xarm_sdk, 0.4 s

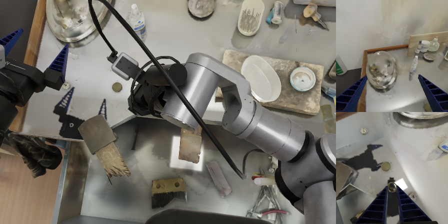R 408 140 42, 25 52 -81, 90 -43 0, 20. L 443 323 194, 94 -25 -23, -25 -97 2, 103. Camera 154 12 861, 24 6 -97, 12 -99 -3
right.set_servo_cartesian([408.5, 140.4, 42.3, -180.0, -35.6, 64.3])
right.set_gripper_position(161)
left.set_servo_cartesian([442.9, 323.2, 194.2, 175.6, -76.5, -10.1])
left.set_gripper_position(850)

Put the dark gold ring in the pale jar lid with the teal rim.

right.set_servo_cartesian([410.3, 99.6, 59.7, -178.3, -35.2, 63.6])
right.set_gripper_position(56)
